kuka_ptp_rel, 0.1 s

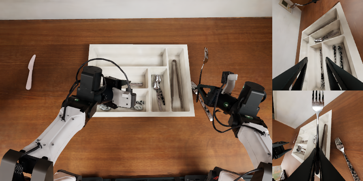R joints -17 75 30 4 -47 15, 337 -219 132, 70 55 -45, 15 -73 -67, 9. L joints -17 82 46 -5 32 79, 337 54 135, 43 -69 -59, -78 5 -63, 48. Camera 30 35 886, 37 -2 -93, -2 -100 1

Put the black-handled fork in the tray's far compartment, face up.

R: PTP_REL {A1 3.55, A2 2.82, A3 -2.17, A4 11.79, A5 -3.36, A6 10.65}
R: GRIP(0.0)
L: PTP_REL {A1 1.13, A2 1.67, A3 -3.31, A4 10.35, A5 4.51, A6 1.72}
L: GRIP(56.1)
